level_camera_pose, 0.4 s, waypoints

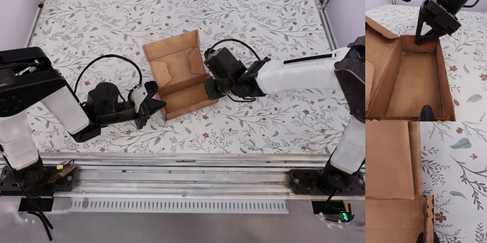R 110 707 484, -22 81 54, 93 0 38, 8. L -49 686 397, 88 30 37, 38 1 -92, 0. Camera 750, 2 90 45, 100 -2 0
R527677371478581554593500538008 L488672349588530537538501408000

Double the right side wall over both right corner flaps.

R528677371478581555593500537007 L489673350587532536538500408000
